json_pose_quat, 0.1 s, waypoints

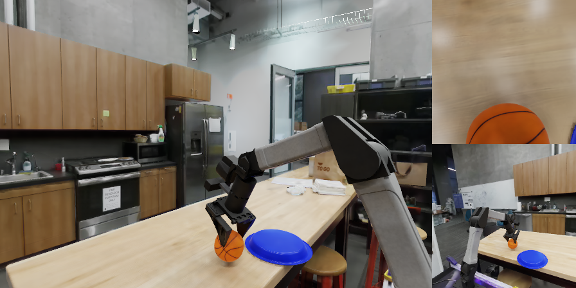R 440 -70 78, 44 -7 -90, -16 -99 0, 71. Camera 84 473 406, 61 -79 -7, -79 -62 2
{"arm": {"position": [0.440, -0.070, 0.078], "rotation": [0.018, 0.970, -0.080, 0.228], "gripper": 0.071}}

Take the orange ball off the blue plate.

{"arm": {"position": [0.441, -0.070, 0.078], "rotation": [0.020, 0.970, -0.085, 0.229], "gripper": 0.074}}
